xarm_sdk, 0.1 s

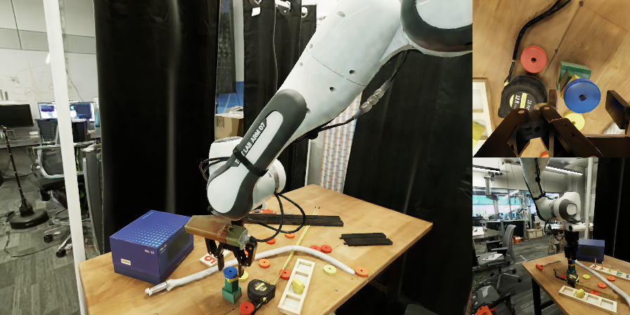R 546 72 84, 0 0 -100, 95 32 0, 50. Camera 123 463 531, 69 -68 -25, -70 -71 -1
arm.set_servo_cartesian([546.5, 72.1, 84.0, 180.0, 0.2, 108.6])
arm.set_gripper_position(513)

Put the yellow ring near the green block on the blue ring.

arm.set_servo_cartesian([543.6, 70.2, 101.8, 180.1, 0.2, 109.7])
arm.set_gripper_position(615)
